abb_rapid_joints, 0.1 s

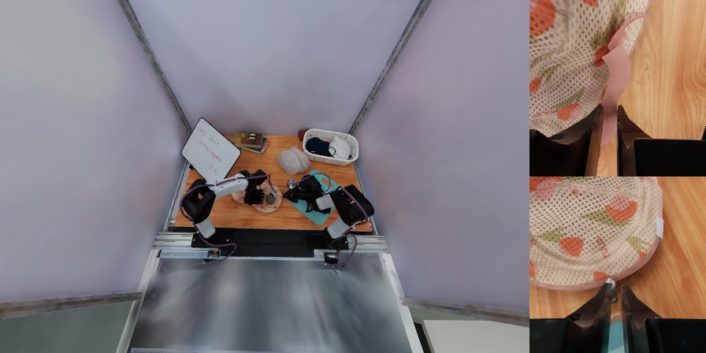R joints 22 93 19 41 -43 -24, 257 -88 38, 31 86 -39, 94 -33 1, 10. L joints -44 97 63 -53 11 54, 198 103 58, -11 -17 -98, -99 15 8, 9. Camera -172 14 967, 51 2 -86, 2 -100 -1
T_ROB_R: MoveAbsJ [22.4,93.0,19.5,41.4,-43.3,-23.8], vmax, fine, tool0;
T_ROB_R: g_MoveTo 10.2;
T_ROB_L: MoveAbsJ [-44.4,97.3,63.3,-52.9,11.0,53.7], vmax, fine, tool0;
T_ROB_L: g_MoveTo 9.2;

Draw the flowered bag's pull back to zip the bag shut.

T_ROB_R: MoveAbsJ [20.1,95.2,33.7,7.3,-50.0,-45.6], vmax, fine, tool0;
T_ROB_R: g_MoveTo 0.0;
T_ROB_L: MoveAbsJ [-45.4,95.7,59.9,-53.5,9.5,65.4], vmax, fine, tool0;
T_ROB_L: g_MoveTo 0.0;
